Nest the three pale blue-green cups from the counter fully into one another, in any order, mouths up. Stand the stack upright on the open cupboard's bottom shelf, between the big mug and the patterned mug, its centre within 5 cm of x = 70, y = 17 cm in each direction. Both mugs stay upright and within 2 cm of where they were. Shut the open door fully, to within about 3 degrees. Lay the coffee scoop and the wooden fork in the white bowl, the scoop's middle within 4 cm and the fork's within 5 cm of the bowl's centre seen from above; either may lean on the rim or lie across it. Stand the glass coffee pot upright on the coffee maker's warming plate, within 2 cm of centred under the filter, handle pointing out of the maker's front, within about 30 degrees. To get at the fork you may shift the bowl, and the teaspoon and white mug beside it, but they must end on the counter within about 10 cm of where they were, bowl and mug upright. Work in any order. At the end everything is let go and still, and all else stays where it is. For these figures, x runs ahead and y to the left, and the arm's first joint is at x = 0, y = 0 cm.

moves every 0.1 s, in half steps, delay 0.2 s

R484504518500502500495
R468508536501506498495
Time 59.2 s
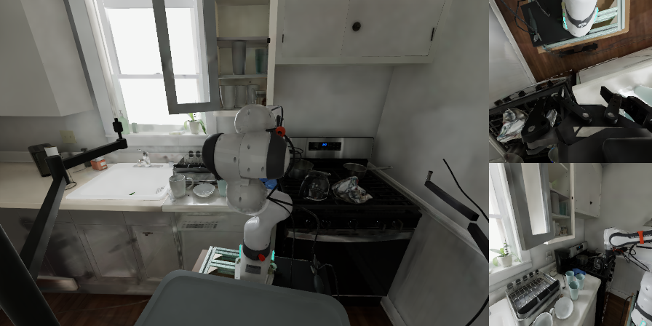C523 R540618480507599491408510537088e503544371

R449512557501508498488
R437514570501510498492
R436512574500510500495
R435510579499512502492
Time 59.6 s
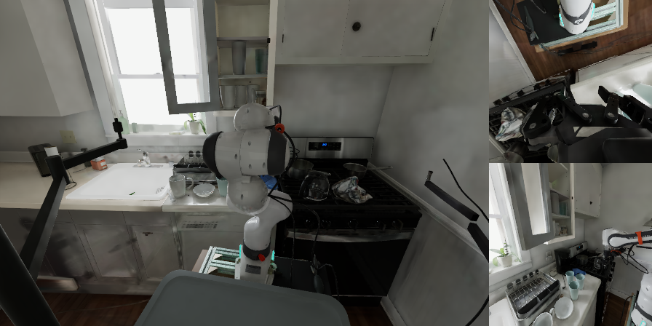C523 R536620484508599492409511539077e503542373

R434508580499512502491
R434508580499512502494
R431510584499512502491
R430510585499514502491
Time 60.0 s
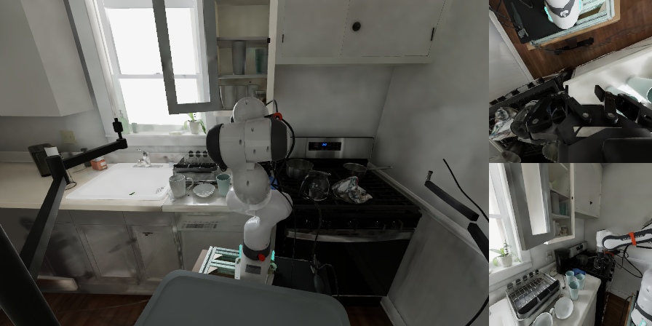C523 R527622494509599492411512543066e505538381

R430510582499514502494
R430510582499514502492
R429512584499512502492
R430512582499512502492
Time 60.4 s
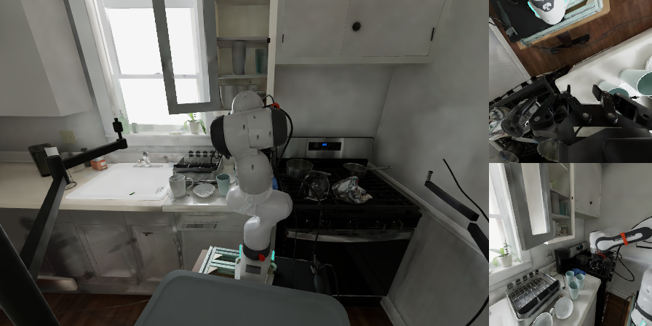C523 R518624505510599493413512548057e506533392

R427512583499512502490
R427512583499514502492
R430512582499514502492
R431514584499512502500
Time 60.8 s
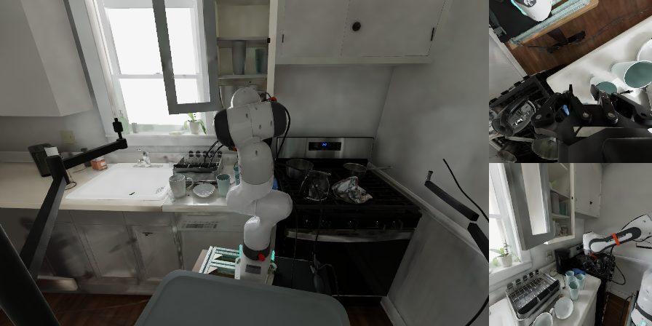C523 R509626515510599493416512553044e507530403

R433514585500512500500
R437514586500512500500
R444512580500512497500
R451512574500510497500
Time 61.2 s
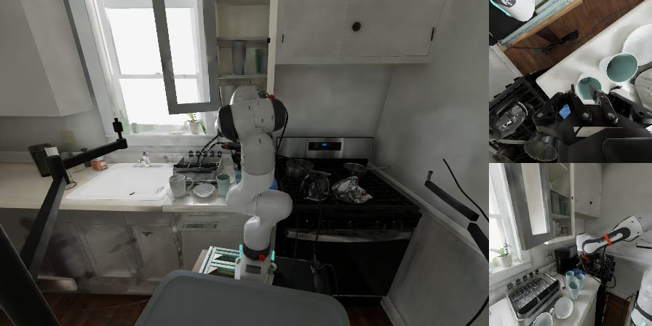C523 R498628526509599493419511557040e508529415

R459510564500508497500
R466508557498508499500
R472506547500506497500
R478502539500506497500
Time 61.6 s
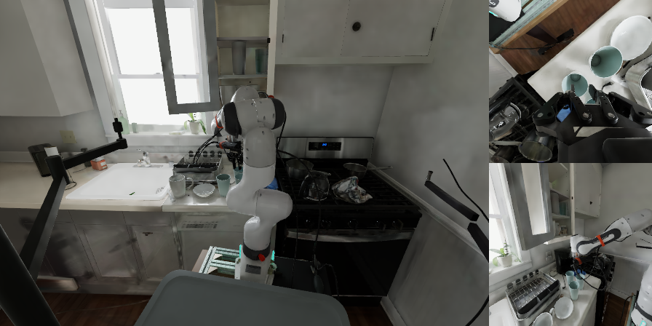C523 R490630536509599493422511561040e510529427

R481502531
R484500528
R486500525
R487500523498504496500
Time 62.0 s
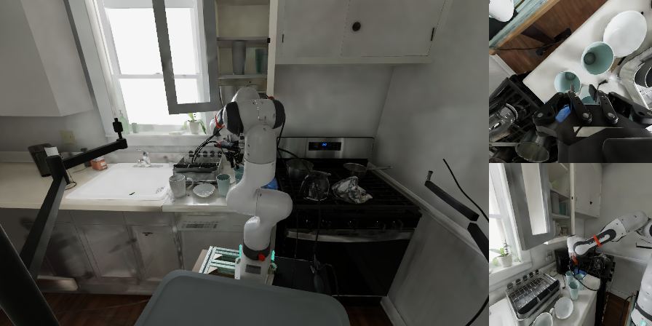C523 R487631540508599493423511563040e510530432

R487502520
R491500516
R494500511
R498498506
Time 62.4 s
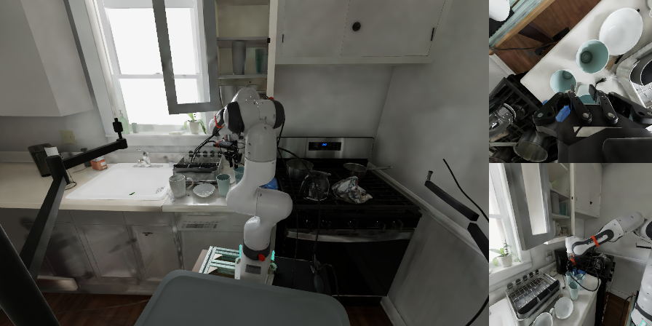C523 R485631542508599494423511564040e511531435

R500496503
R502496501
R502496501
hold
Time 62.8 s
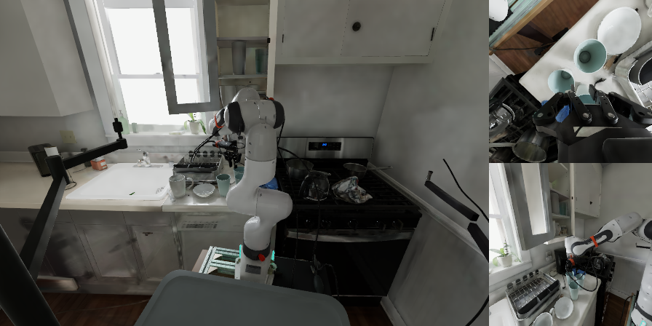C523 R484632543508599494424511564040e511531437

hold
hold
hold
hold
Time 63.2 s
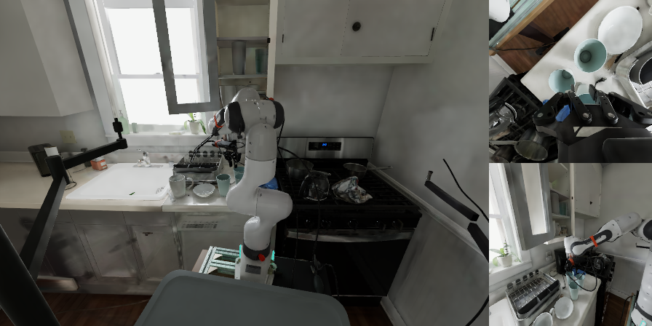C523 R484631543510599493424512564040e511531437

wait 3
R510518497
R519536495
R526556492
R534570491
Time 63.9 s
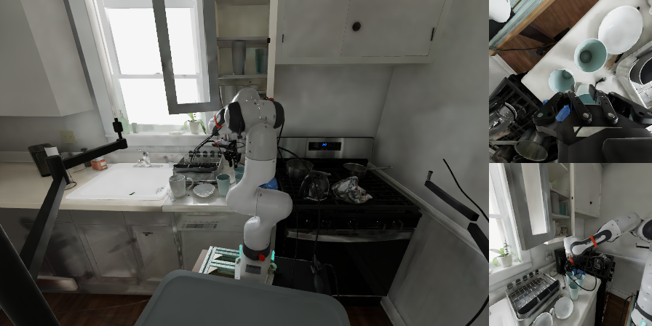C523 R485632543510599491424513564040e511532438

R532574494503500502493
R528572496504500501493
R520564497506500502494
R515560497
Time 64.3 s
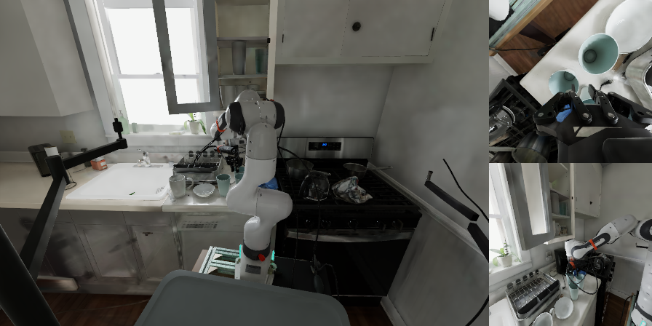C523 R488640542510599490425514564036e512532440

R511540498
R511524498
R512512501504500501468
R510506503504500501468
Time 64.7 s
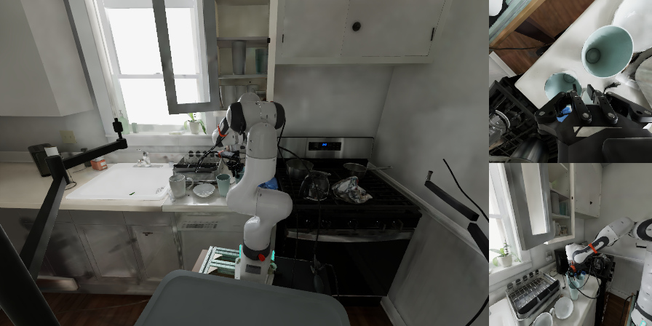C523 R489648541510599490424514564032e513533442

R510506503504500501472
R510506503504500501481
R509506502504500501491
R508504499
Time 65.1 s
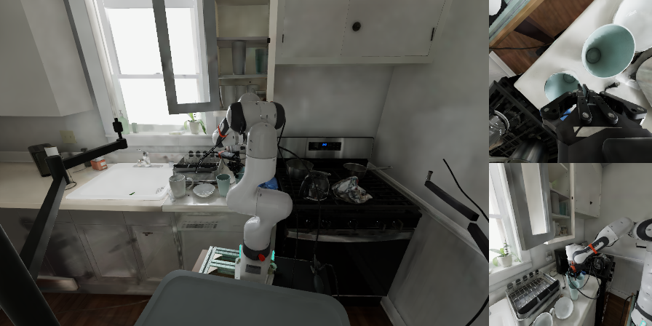C523 R489648541510599491424514564006e513533442

R507478498
R505452496
R504408495
R500366493
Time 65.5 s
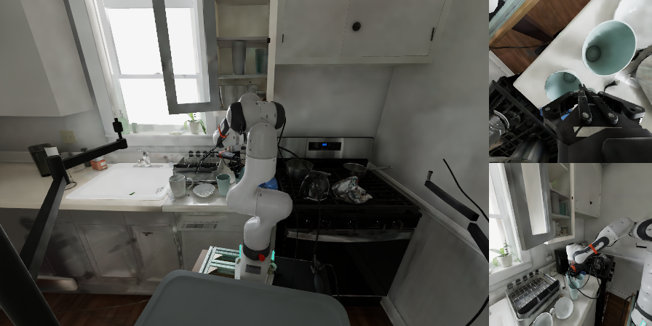C523 R490648542510599492425513565003e513532441

R494336491
R490320490
R477324485496494505496
R463332482494488505496
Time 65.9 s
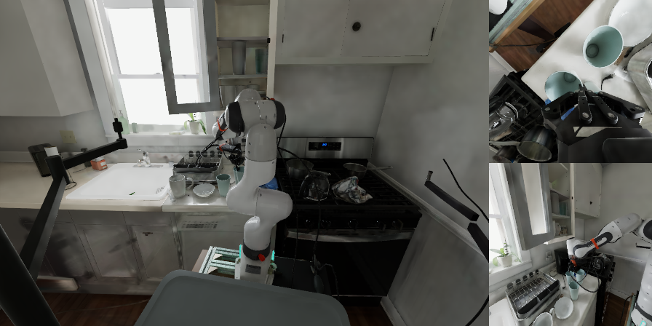C523 R492630543512599495425513565003e511531434

R434382478492474507496
R409426474492462507496
R412466473491466506496
R406488471491462506496
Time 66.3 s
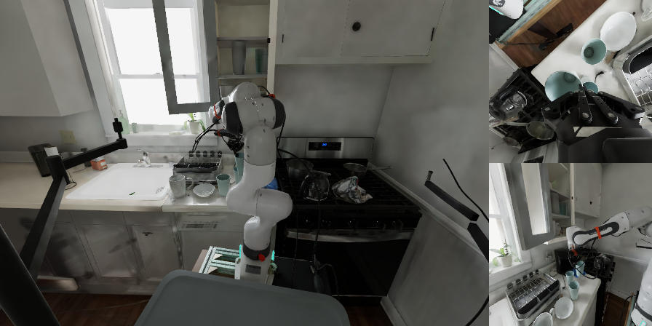C523 R488611542513599497421512560003e510530429

R406494471489460504496
R418496475491464506497
R423496479492466504497
R431496482492470504497
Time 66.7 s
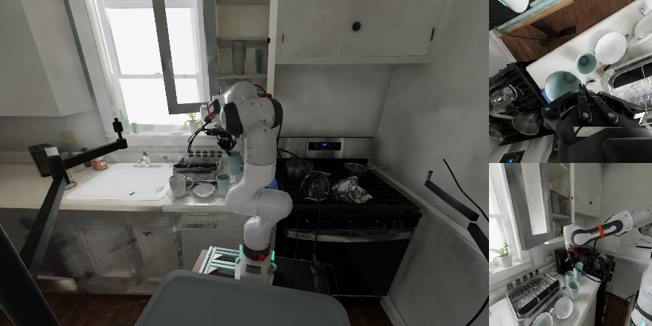C523 R475610539513599498410513543003e508530428

R437496487494472505497
R442494491495474504497
R449494494495478504497
R456492499495482504497
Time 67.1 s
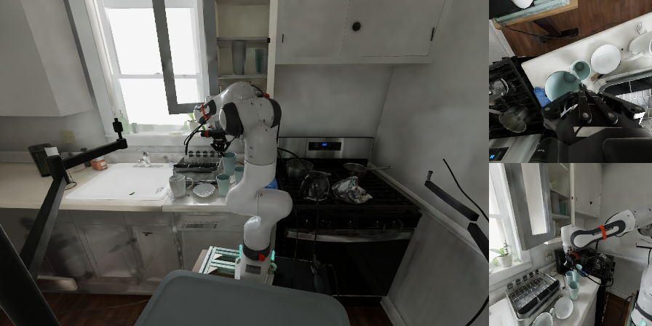C523 R468611536513599498406513532003e507530428

R460492500496484505497
R463490502498484503497
R463490502498486503497
R463490499496486502497
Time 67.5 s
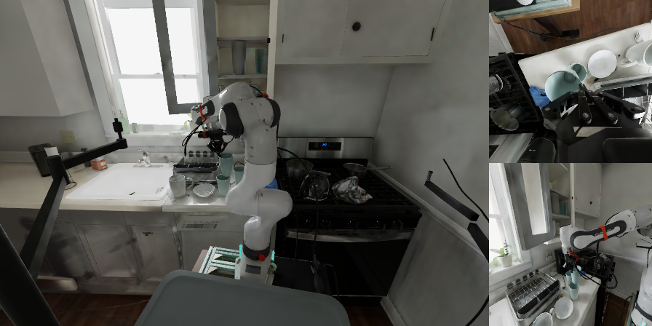C523 R464612535513599499404513525003e507530428

R467490500496488502497
R473488502496490502497
R479488504496492502497
R481486505499494502497
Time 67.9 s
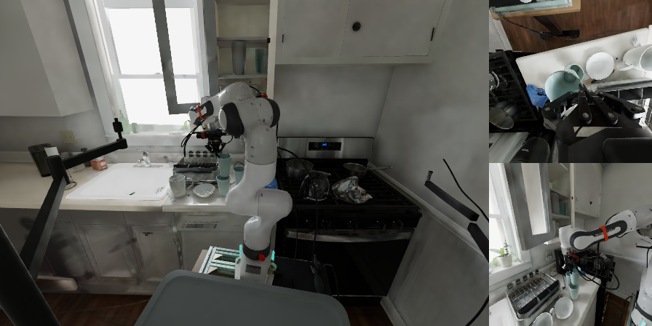C523 R461612535513599499403513521003e507530429

R484486505499494502497
R484486505499494502497
R485488503
R490494500
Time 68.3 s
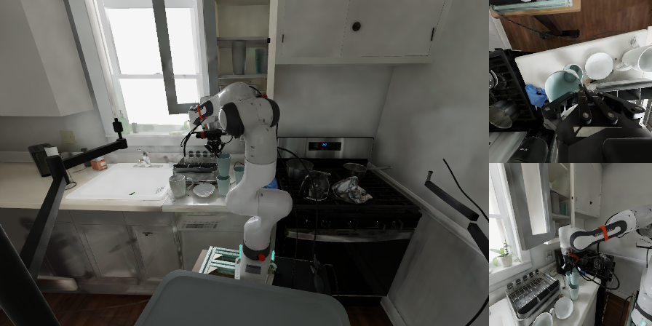C523 R460612535512599499403512519003e507530429

R497498498
R501500496
R504500495
R502498497
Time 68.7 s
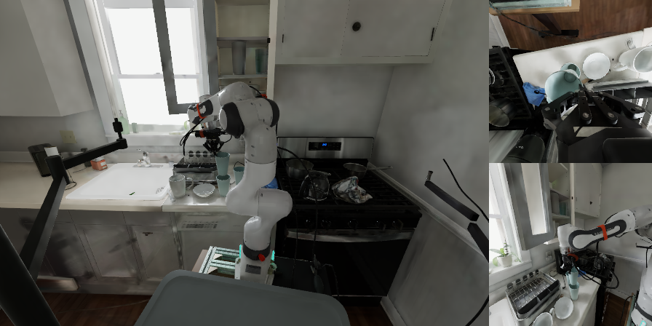C523 R458611536512599500402512518003e507530430

hold
hold
hold
hold
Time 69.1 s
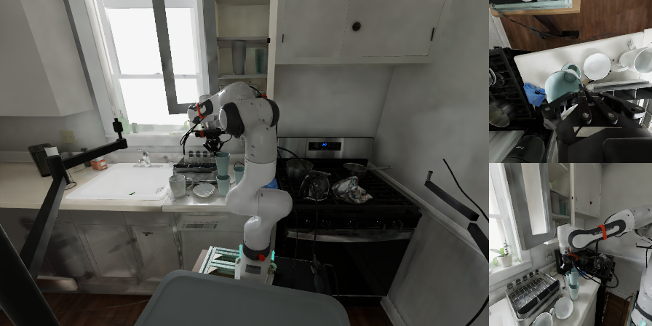C523 R459611535512599499402512517003e507530431

R501520498
R501540498
R503560500
R500576503
R499592504
R498600503
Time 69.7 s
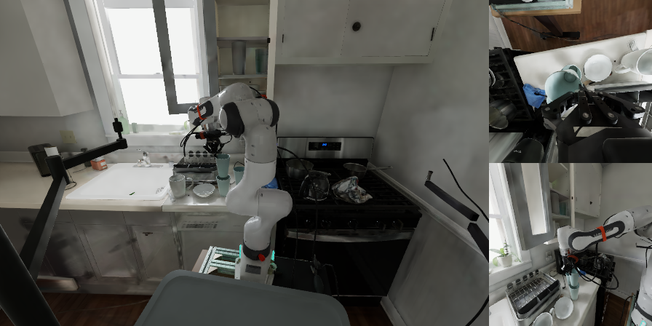C523 R459616535513599497402513517003e507530432

R499584502
R499576502
R499566502504506501497
R499560502504506501497
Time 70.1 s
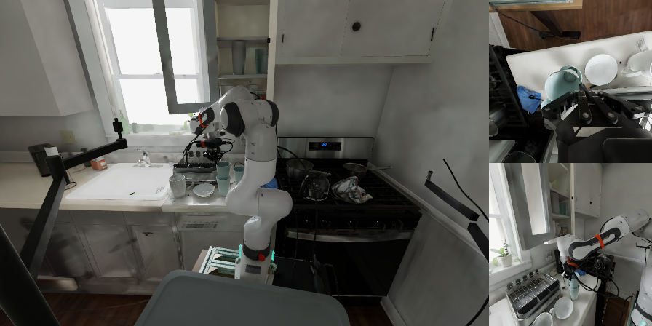C523 R459627535513599497402513515003e507531435

R497554500504504501497
R497546500504504501497
R497538500506504502497
R497532500506506502497
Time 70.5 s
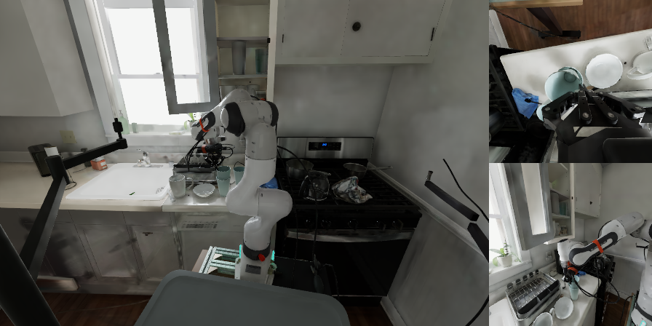C523 R459635535513599496402513515003e507532438

R497528500506506502497
R498528499506506502497
R498528499504504501497
R500528500504504501497
